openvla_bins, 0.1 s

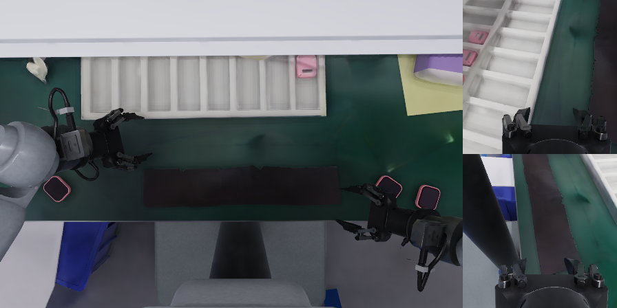R 224 104 913, -56 -12 82, 13 -99 -5, 65. L -174 -36 907, 50 -15 85, 23 97 4, 72. Camera 967, -2 5 -100

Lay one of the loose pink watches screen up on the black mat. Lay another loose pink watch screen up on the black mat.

129 128 129 127 127 130 186 126 130 128 128 127 127 207
